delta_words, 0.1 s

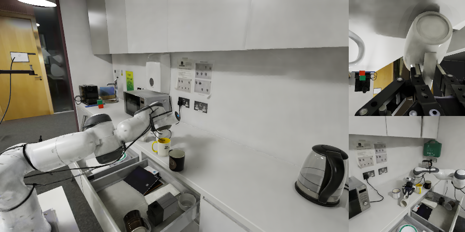R -236 505 1165, -78 50 38, -44 0 -90, 24. Camera 580, 1 31 95, 100 -2 0

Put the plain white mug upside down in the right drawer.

R left 4 tipaway 0 close 24
